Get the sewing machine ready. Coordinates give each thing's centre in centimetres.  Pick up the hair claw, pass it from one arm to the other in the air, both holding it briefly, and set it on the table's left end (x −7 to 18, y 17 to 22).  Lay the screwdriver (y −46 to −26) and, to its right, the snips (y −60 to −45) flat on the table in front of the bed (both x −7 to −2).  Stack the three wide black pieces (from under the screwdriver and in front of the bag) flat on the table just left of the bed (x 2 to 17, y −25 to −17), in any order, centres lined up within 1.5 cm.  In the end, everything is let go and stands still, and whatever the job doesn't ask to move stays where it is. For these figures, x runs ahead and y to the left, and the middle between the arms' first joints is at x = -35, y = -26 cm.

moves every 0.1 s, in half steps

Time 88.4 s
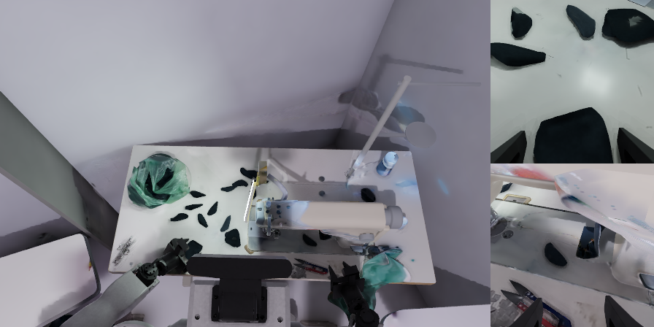C564 R579821315478547586597500524047e549786168 L455851335561555557567503426068e365774224

L502500499500500500492
L502500499500500500492
L500500500500500500492
L502500499500500500492
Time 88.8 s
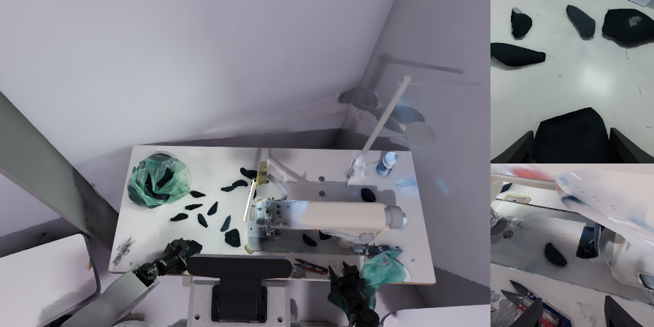C564 R579821315478547586597500524047e549786168 L455851335561555557567503426057e365774224

L502500499500500500492
L502500499500500500492
L499502498500500500492
L499502498500500500492
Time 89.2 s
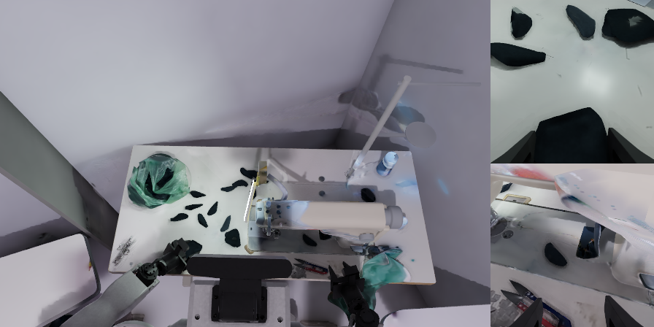C564 R579821315478547586597500524047e549786168 L455851335561555557567503426054e365774224

L500500500500500500495
L510474504500500500506
L519448505
L546446512502498499500
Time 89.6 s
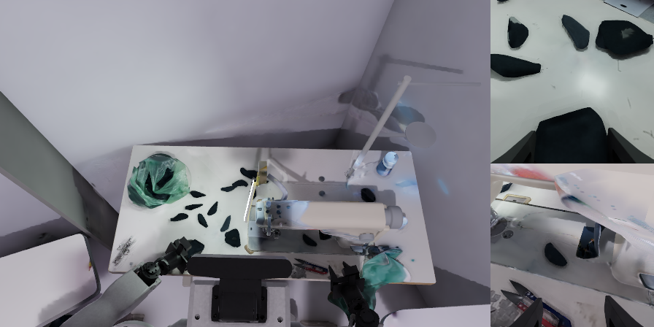C564 R579821315478547586597500524047e549786168 L458846336561555557567503426054e365775224

L558458522502494499500
L568474524500494500500
L551480518
L550480523503496497500
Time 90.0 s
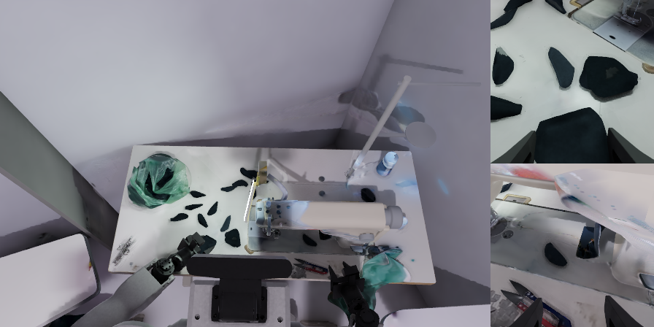C564 R579821315478547586597500524047e549786168 L469841338559555559569502428054e371782225

L554486526502494499500
L568488529502492499500
L553486519e549546504
L549492521502496499500
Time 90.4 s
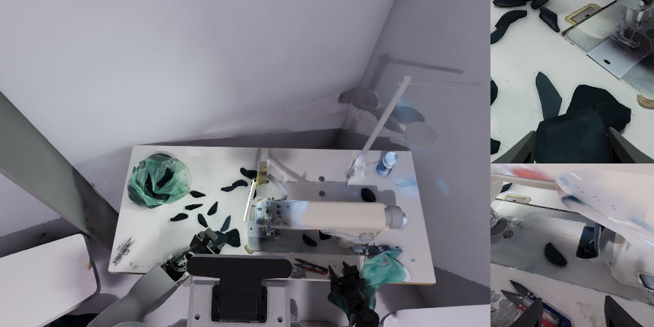C564 R579821315478547586597500524047e549786168 L480840342557555561572502431054e380791227

L548500524503496501500
L551502525502494499500
L548498522
L531500513
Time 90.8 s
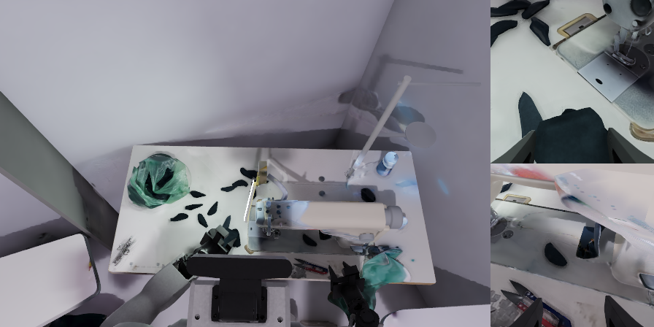C564 R579821315478547586597500524047e549786168 L490840345556554563574502432054e388797229

L518508512
L508516510
L506518509501496502500
L507516506
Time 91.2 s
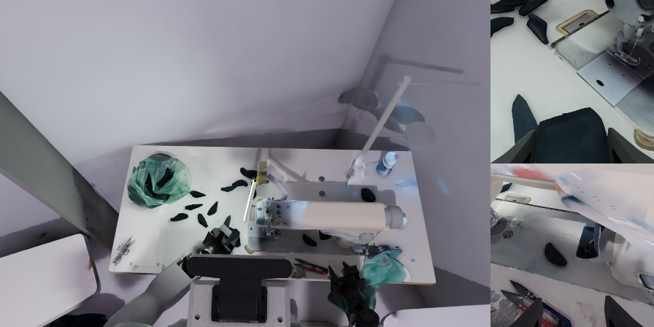C564 R579821315478547586597500524047e549786168 L491843346554555563575503433054e391799230

L510512504
L509512505
L505512507
L507510506
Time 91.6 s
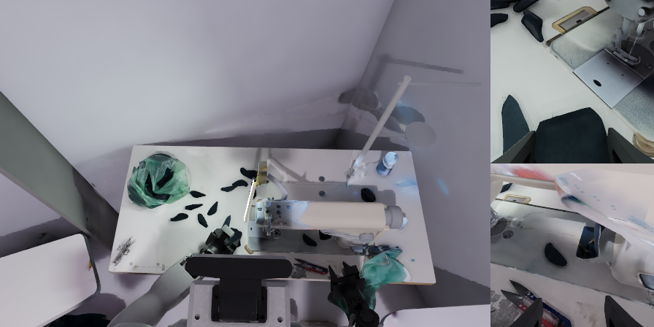C564 R579821315478547586597500524047e549786168 L493846347554555563575503434054e393800230

L503504503
hold
hold
hold
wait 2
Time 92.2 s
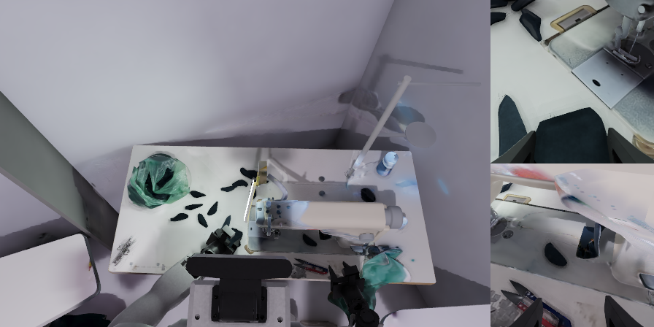C564 R579821315478547586597500524047e549786168 L493846347554555563575503434054e393801230

L499500503500500500516
L499500503500500500516
L501500502500500500510
hold
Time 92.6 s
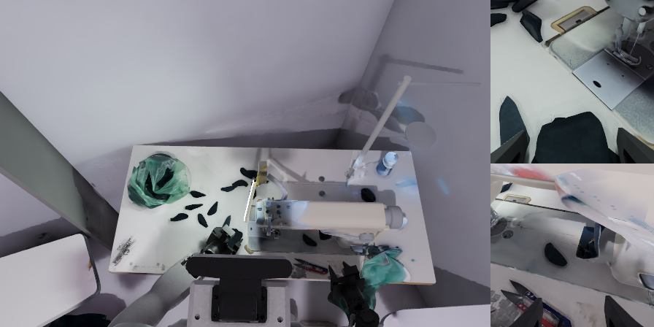C564 R579821315478547586597500524047e549786168 L493846347554555564575503434069e393801231

hold
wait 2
L495478493
L488454487
L471432466
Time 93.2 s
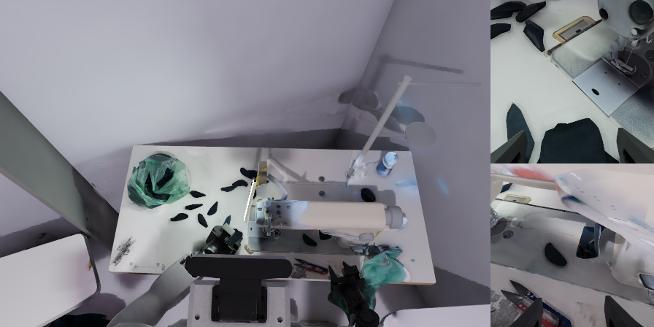C564 R579821315478547586597500524047e549786168 L493839347555554564575503434069e391799230

L452432446
L452456435
L463468440
L480484467
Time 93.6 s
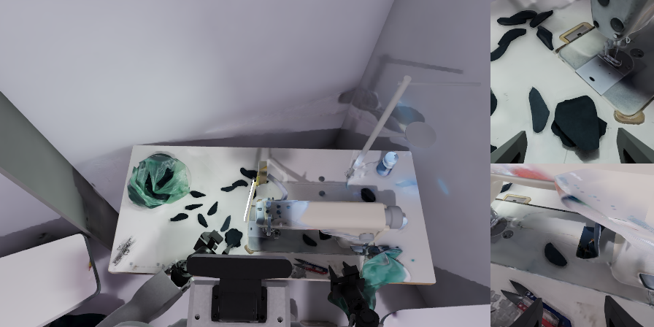C564 R579821315478547586597500524047e549786168 L484830337554554564575504434069e381791223

L492494486
L501500493
hold
hold
hold
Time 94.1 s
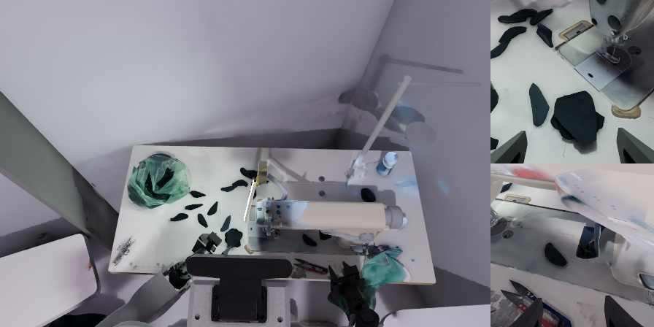C564 R579821315478547586597500524047e549786168 L483830336554554564575503434069e380790222

hold
hold
hold
hold
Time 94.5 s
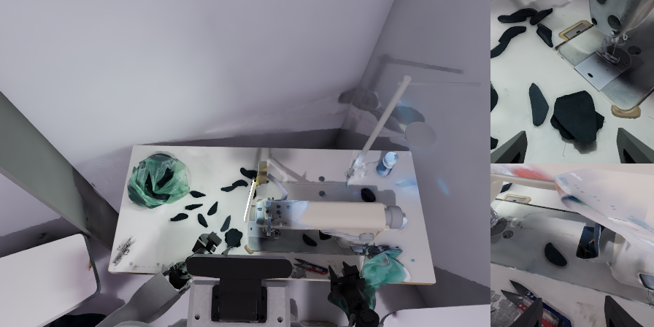C564 R579821315478547586597500524047e549786168 L483830336554555564575503434069e380790222

hold
hold
hold
hold
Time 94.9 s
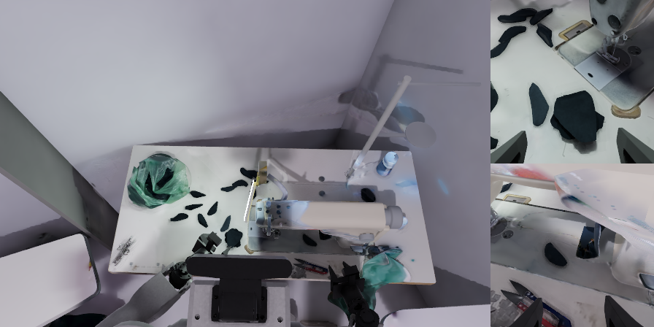C564 R579821315478547586597500524047e549786168 L483830336554555564575503434069e380790222

hold
hold
hold
hold
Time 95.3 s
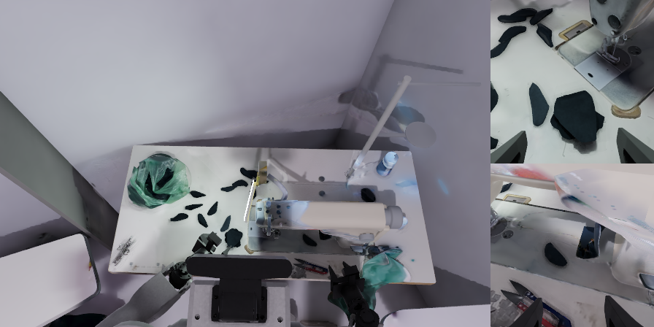C564 R579821315478547586597500524047e549786168 L483830336554555564575503434069e380790222

done
